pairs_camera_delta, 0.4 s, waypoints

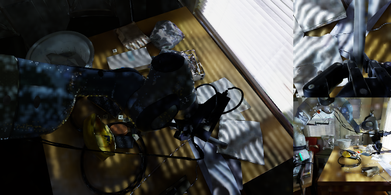R 153 118 658, 33 56 76, -55 77 -33, 19. Camera 749, -1 -45 -89

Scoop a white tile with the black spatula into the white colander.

position x=+9 y=-8 z=-11 rotation rx=+5.2 ry=-7.5 rz=+3.0 grip=-19
